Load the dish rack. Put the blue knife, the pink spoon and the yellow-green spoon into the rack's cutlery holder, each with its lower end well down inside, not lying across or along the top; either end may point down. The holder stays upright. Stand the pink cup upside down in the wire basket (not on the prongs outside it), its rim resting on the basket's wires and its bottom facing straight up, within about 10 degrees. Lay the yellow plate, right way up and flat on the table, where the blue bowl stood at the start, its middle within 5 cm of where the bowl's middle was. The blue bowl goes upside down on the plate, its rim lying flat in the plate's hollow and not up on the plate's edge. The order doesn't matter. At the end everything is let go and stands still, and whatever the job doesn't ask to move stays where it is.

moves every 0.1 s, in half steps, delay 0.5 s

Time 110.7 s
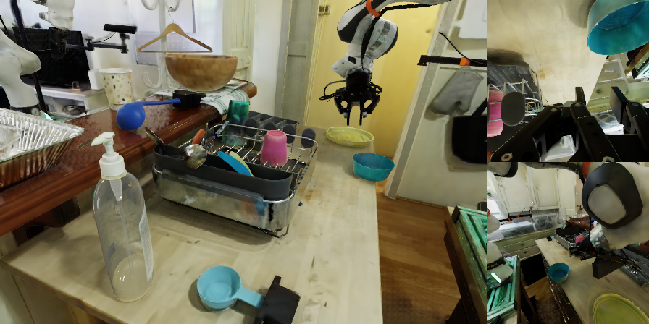C526 R585568453479563425590482459028e625467402

R491510486481500506500
R491510486481500506500
R492510487481500506500
R491508489484500506500
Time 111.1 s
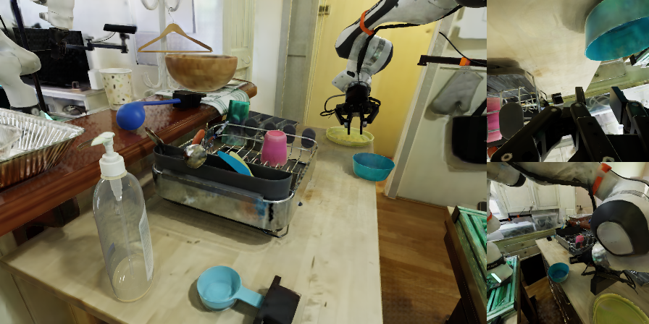C526 R586572452477556420589479460028e625474408

R491504491485500507500
R490500493488500506500
R491496496491500506500
R491494496491500506500
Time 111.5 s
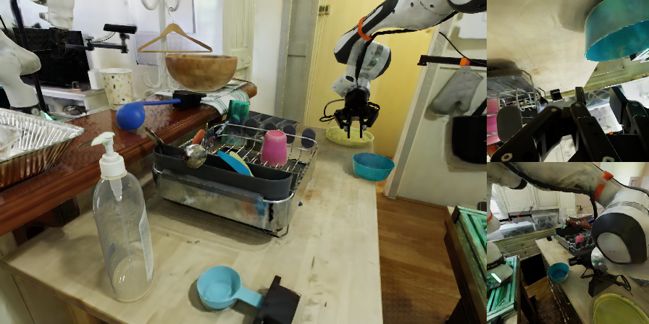C526 R586575450477551417589477461028e624476410

R491494496491500506500
R491494496491500506500
R494498495492500504500
R497500498493500503500
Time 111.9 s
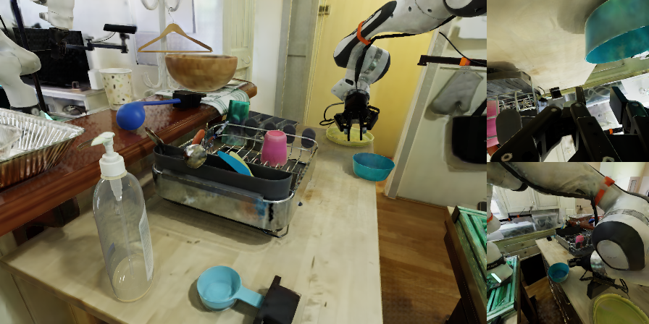C526 R586576449476550416589477461028e624478411

hold
hold
hold
hold
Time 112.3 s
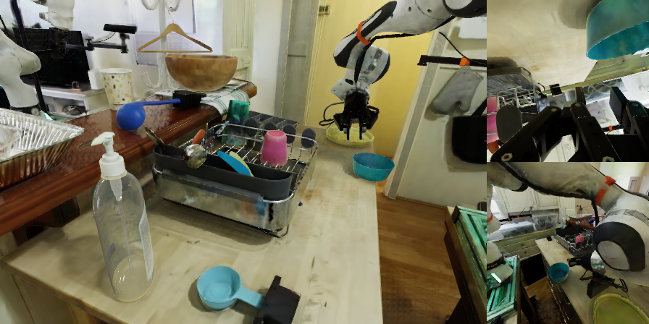C526 R585575449475547415589478461028e624478412

hold
hold
hold
hold
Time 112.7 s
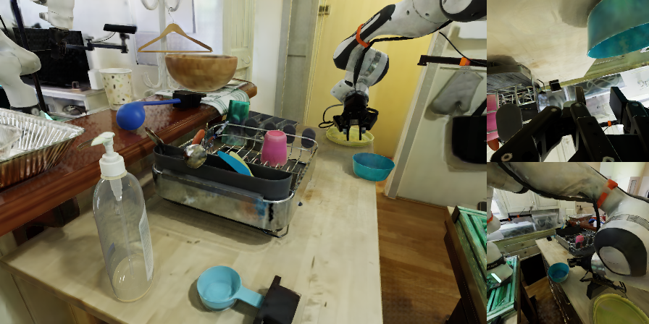C526 R585576449475545414590477462028e624480413

R497516490
R496534482
R494548474
R495558469
R496554475
R496548478
R497540480506500499500
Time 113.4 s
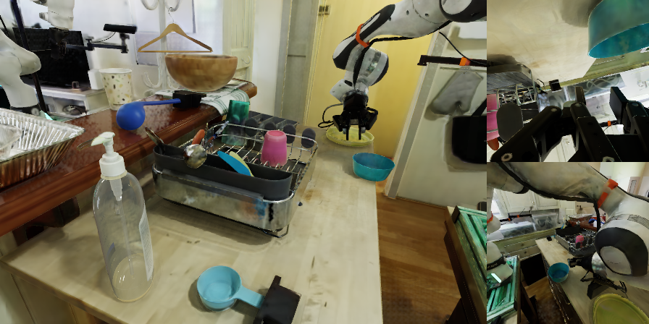C526 R584576449475545414590477462028e624480413

R496536482507500500500
R496534482507500500500
R497532483507500500500e506488495
R497530483506500499500e508488496
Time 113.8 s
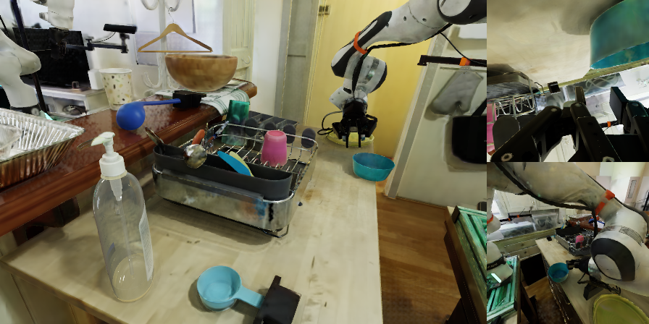C526 R584582445475543413590476463028e624481413

R501524486
R507522487507500497500
R510524490507500497500
R510520490507500497500
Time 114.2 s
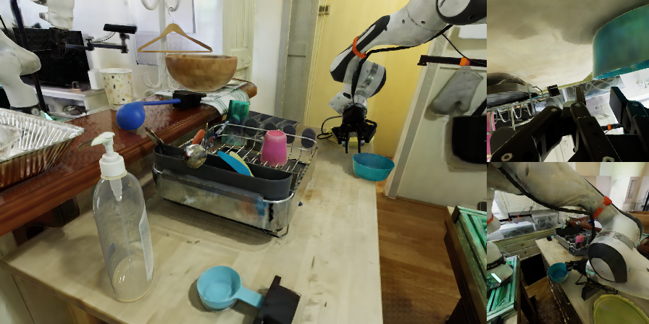C526 R584585443476543413590477463028e623482413

R509516491505500496500
R509514494507498497500
R508512496507498497500
R508512496507498497500
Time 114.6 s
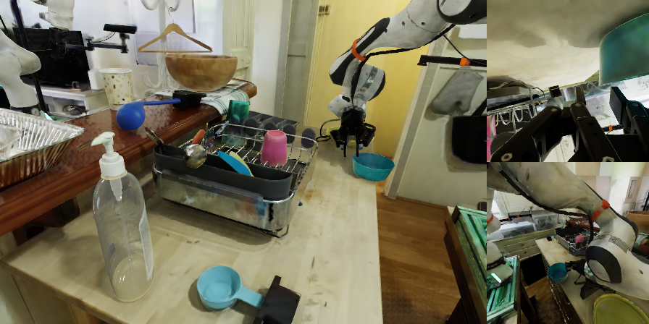C526 R582587441475543413590478462028e624482414

R510512497507498497500
R511510495505498496472
R509504494504498498472
R508498496503498500475
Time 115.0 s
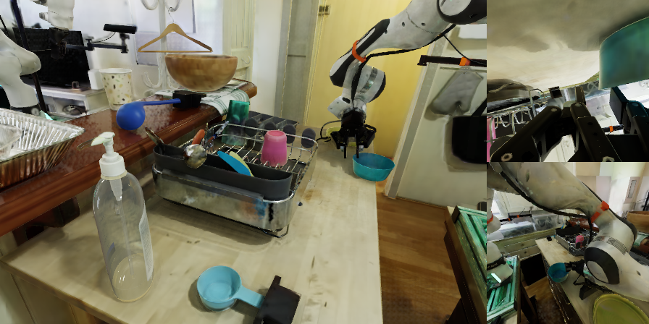C526 R582587441474543413590477462028e624482414

R504494498503500500484
R503496500503500500493
hold
hold
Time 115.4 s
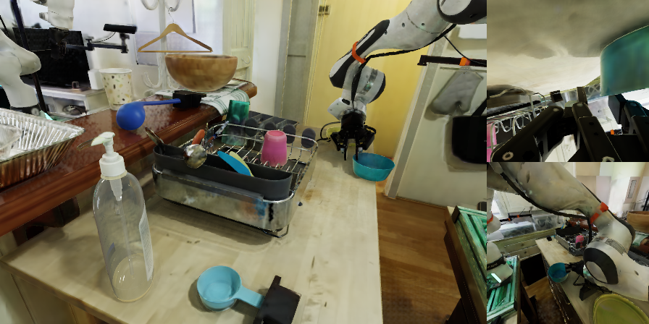C526 R583590441475545414590477462017e624481413

hold
hold
hold
hold
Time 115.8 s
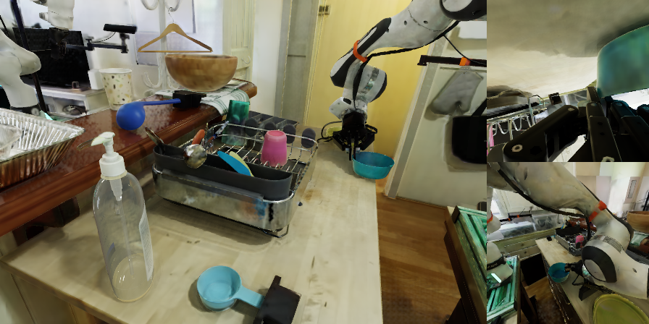C526 R584589440475546415590478462004e624480413

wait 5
R499474502
R499446502503502500497
R498428506517506493497
R501416508529512487497
R507418515540518479497
R512422518546522477497
R515436523548524475497
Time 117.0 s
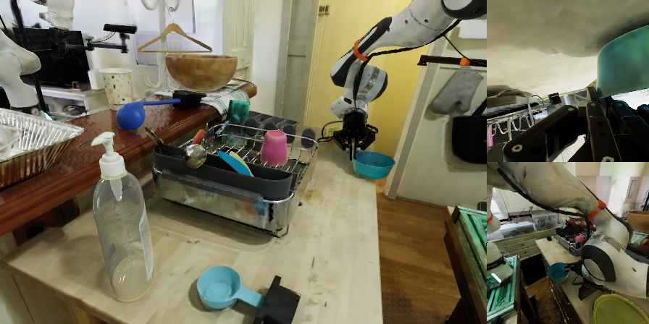C526 R584588441475547415590478462004e624477411

R519448528548524475497
R520462534546524477497
R521472540546524477497
R521480542546526477497
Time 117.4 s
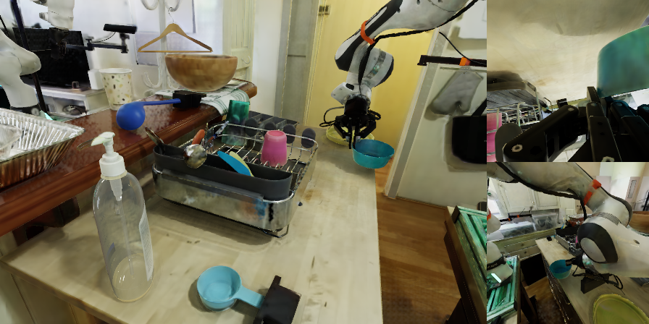C526 R583578446474562426586480454004e627468403

R522482545546526477497
R520484547545526478497
R520486547545526478497
R521488550546526481497
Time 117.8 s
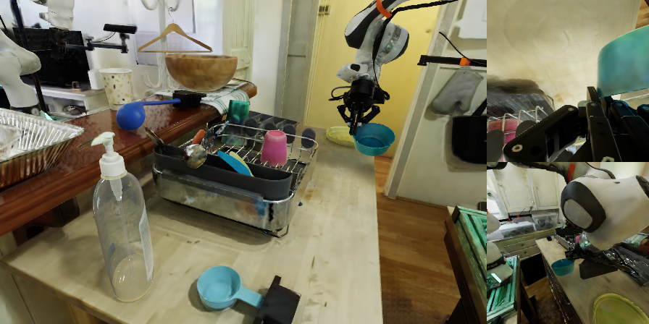C526 R585572454476581447580485441004e630457391

R521490550546526481497
R521492550546526481497
R523492551546528481497
R523494551546528481497
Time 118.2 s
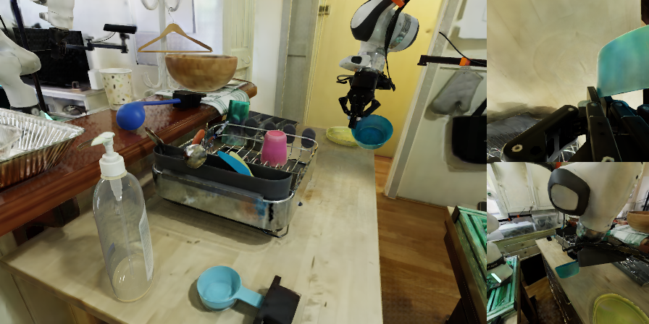C526 R587571463481594471572494431004e632452382

R521494552544528483497
R521496552546526484497
R520496554546526484497
R522498555546526484497
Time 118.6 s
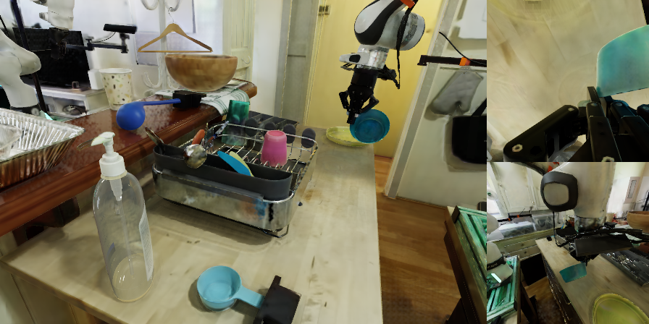C526 R589570472488599494566503425004e634449377

R522498555545528486497
R521502560547528487497
R519506566547528487497
R519510570548528485497
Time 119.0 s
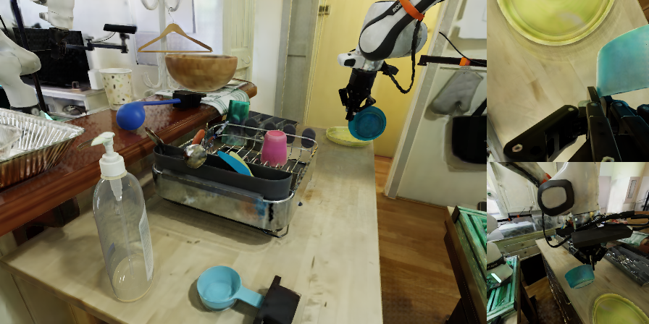C526 R592570483501597523559518421004e634448375

R518508577548528485497
R515504585551526485497
R516502591552528483497
R519500593554528480497
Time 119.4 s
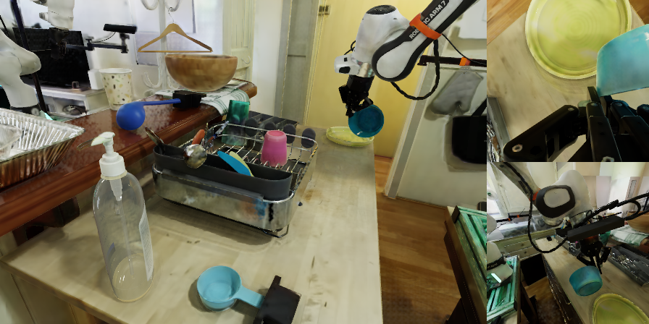C526 R595568490513588545554532422004e632449376

R520496596555528478497
R517494596557528479497
R517492596557528479497
R517490593556524481497
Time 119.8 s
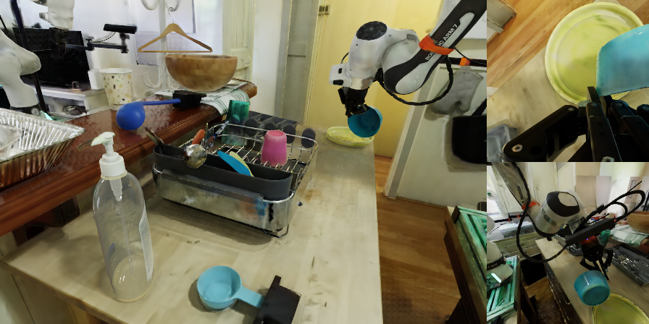C526 R597570497524575562550546426004e626452379

R514488587552522483497
R511488577546518484497
R508486560535514489497
R507482552531510491497
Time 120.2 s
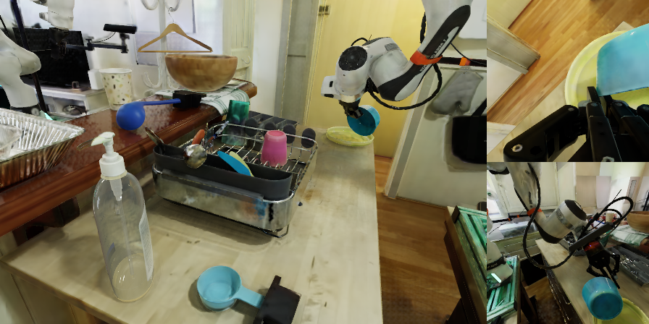C526 R600571506536558573547556432004e617457382

R509480546529510491497
R510478544529510491497
R510478541527510493497
R508480540527508493497e468542517
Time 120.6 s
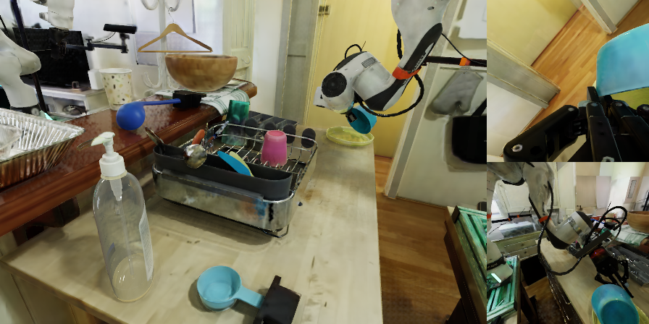C526 R601572515548538579546565440004e606466386

R506482539527508493497
R505482534525508493497
R503484527521506495497
R500484520517504497497
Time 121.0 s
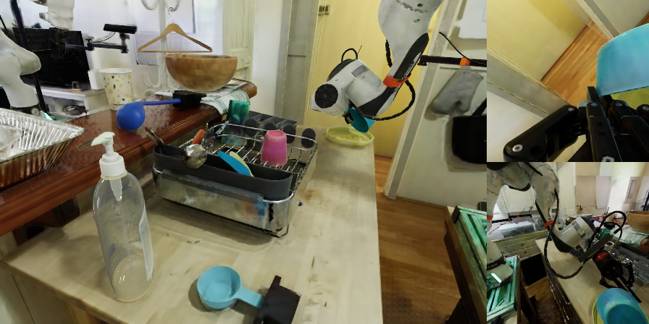C526 R602572518551531580547568443004e602470388

R500484517513504499497
R499482514511504498497
R502480514511504498497
R502486511510502500497
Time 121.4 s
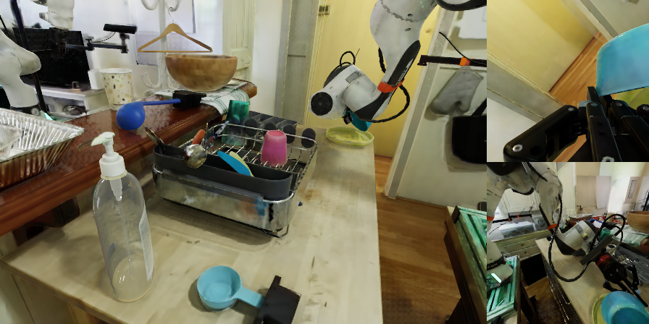C526 R603572522554523581548571448004e599474390

R501494506506502499497
hold
hold
hold
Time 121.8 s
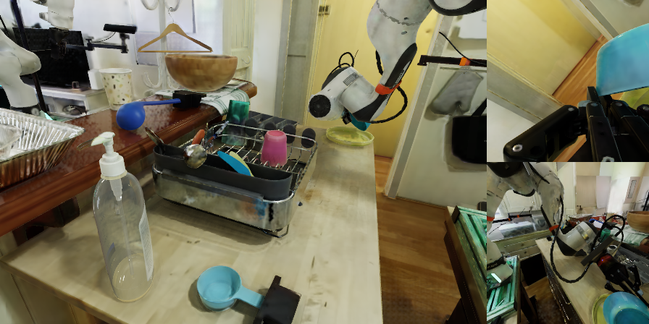C526 R603571523555521581548572449004e598475390

hold
hold
hold
hold
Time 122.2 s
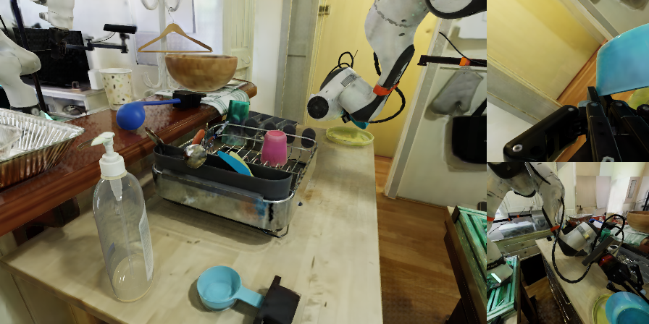C526 R603570524556518581547573451004e597476390

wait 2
R498518499
R497534498498498499497
R497534498
R496542499
R494540501
R494536505
R494528505
R491526506
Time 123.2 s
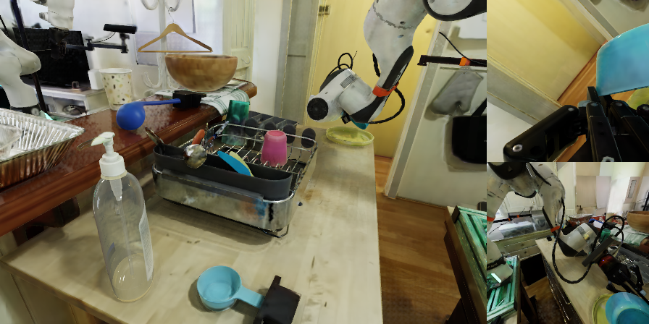C526 R603572523556518581548573451004e596478390

R492526504
R492528504
R495526504
R495526504
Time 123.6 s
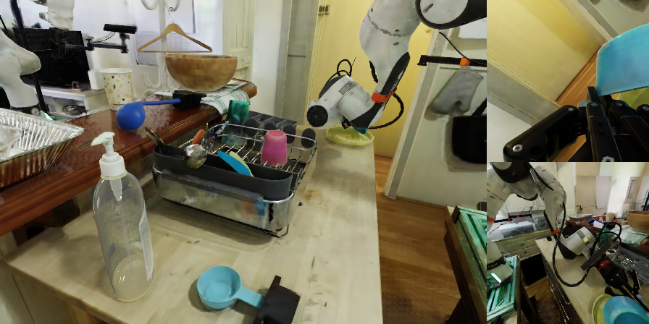C526 R603576523556517581549572451004e594480391

R495526504
R494522505
R494520505
R495516504
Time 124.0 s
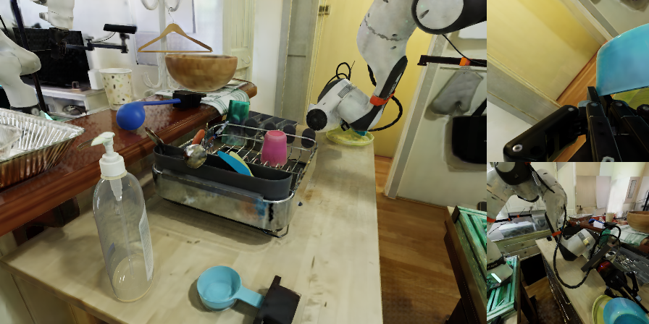C526 R603578523556517581549572452004e593482392

R495514504
R496514502
R496514502
R498514503
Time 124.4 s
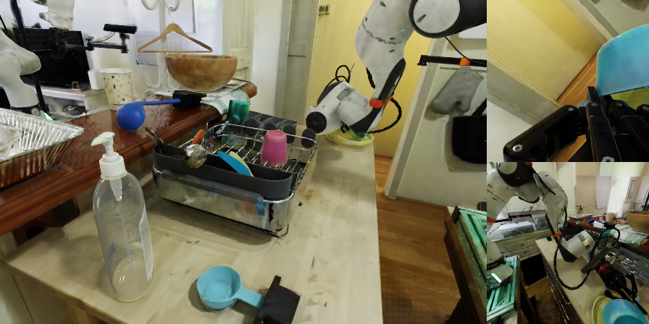C526 R603579523555516582550572452004e593483392

R500510503
R502506504
R502506501
R500506500
R500508497
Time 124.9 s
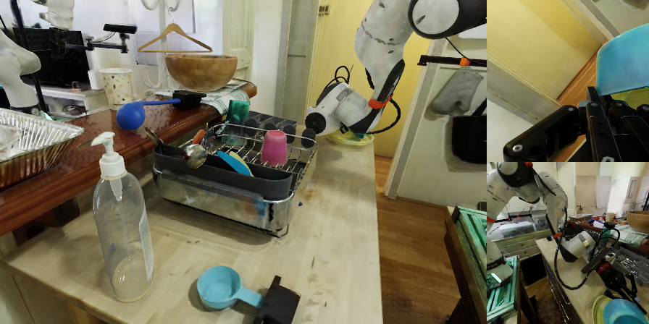C526 R602580523555517582549572452004e593483392

R500508497
R500506497
R500506497
R500506497
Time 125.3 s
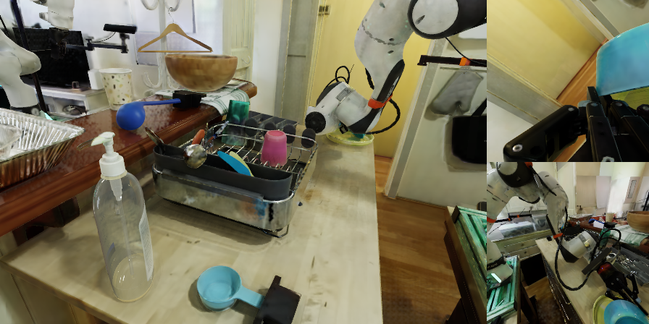C526 R603580524555517581548573452004e593484393

R500506497
R501504498
R501504498
R504502498
R504502498
R504502498
R504502498
R504502498
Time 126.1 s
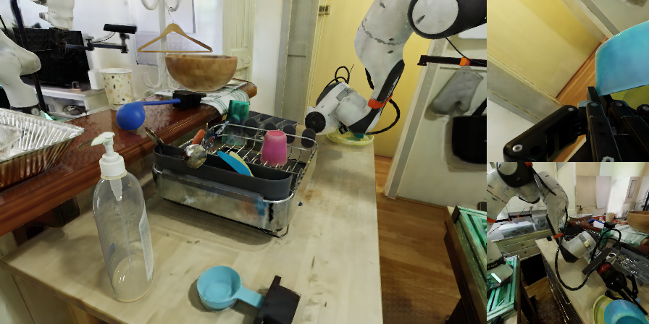C526 R602581524555518582548573451004e593484393

R504500498
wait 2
R500494500
R500494500
R499494502
R499494502500500500516
R499494502500500500516
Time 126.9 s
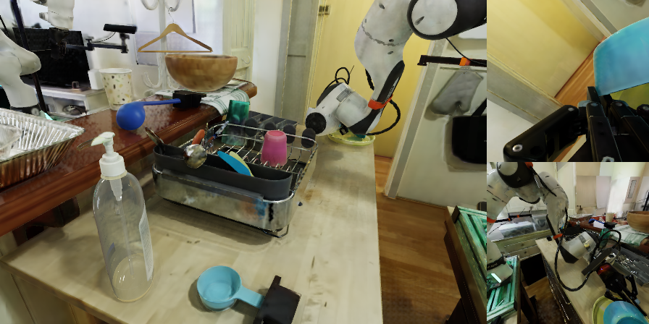C526 R603582524555519581548572451004e593484393

R497494500500500500514
R497492500500500500506
R497492500
R497492500
R497492500
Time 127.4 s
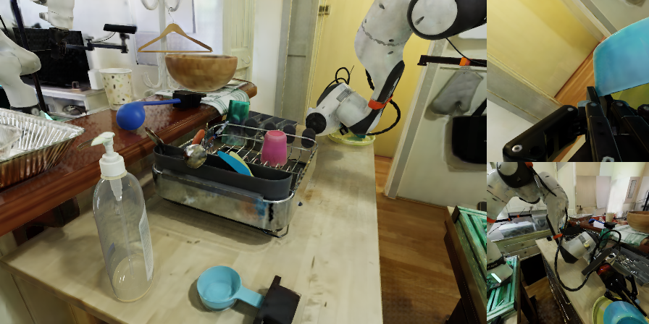C526 R603582524555519581548572451009e593484393

R497492500
R497492500
R497494500
R498496499
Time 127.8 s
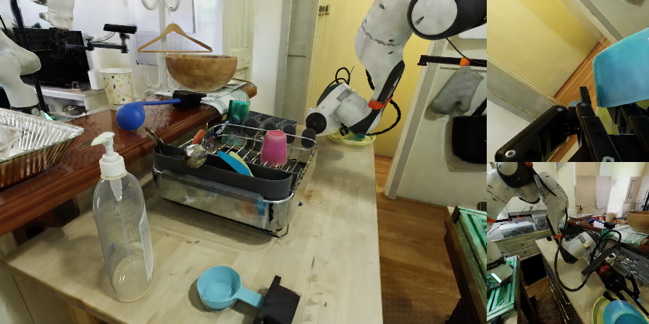C526 R603582524555519581548572451020e593484393

R497502498495498494500
R494506498489496487500
R491512496483492483500
R488516496478492479500
R486518495476490478500
R486518495475490477500
